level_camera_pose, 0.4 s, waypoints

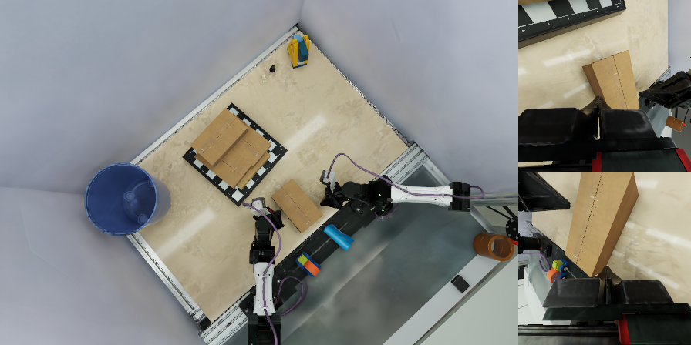R 256 1294 17, -77 63 -9, 34 52 78, 0. L 76 1281 -20, 23 66 71, 80 -55 25, 0. Camera 1353, 0 99 11, 100 0 0
R564823254423563491534552578000 L519820245523566571580445525000

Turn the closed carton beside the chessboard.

R564826254424565494536550579000 L517827248521570568580448528000
